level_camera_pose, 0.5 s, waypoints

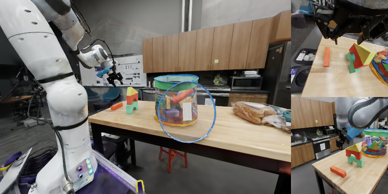R -236 87 927, 39 91 17, 86 -29 -42, 80. Camera 308, -1 21 98, 100 4 0
R441522482539591517586471458080

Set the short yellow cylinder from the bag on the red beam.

R485499462538592496582464456079
